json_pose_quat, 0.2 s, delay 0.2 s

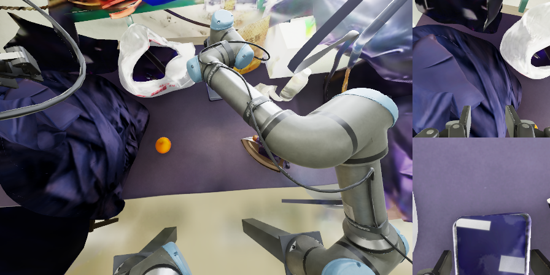R 794 -54 8, 1 0 -100, 5 -100 0, 88. L 508 395 434, 41 11 -91, 26 -97 0, 43. Camera 255 68 745, 31 -7 -95, -10 -99 4
{"right": {"position": [0.794, -0.054, 0.008], "rotation": [0.000, -1.000, -0.025, -0.003], "gripper": 0.088}, "left": {"position": [0.508, 0.395, 0.434], "rotation": [0.026, -0.968, -0.126, -0.216], "gripper": 0.043}}

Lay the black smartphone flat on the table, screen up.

{"right": {"position": [0.794, -0.054, 0.002], "rotation": [-0.002, -1.000, -0.028, 0.001], "gripper": 0.046}, "left": {"rotation": [0.027, -0.968, -0.127, -0.216], "gripper": 0.042}}
